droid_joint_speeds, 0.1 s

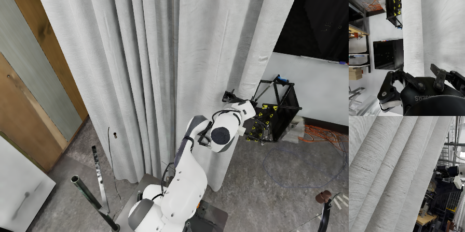R joints 9 -45 -21 -143 -2 175 -11, 515 -132 685, 96 -4 -27, 5 100 1, 88. Camera -253 -155 1437, 54 27 -80, 45 -90 0

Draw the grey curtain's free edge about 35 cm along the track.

[0.06, 0.14, -0.03, 0.09, 0.02, 0.05, 0.00, 0.00]
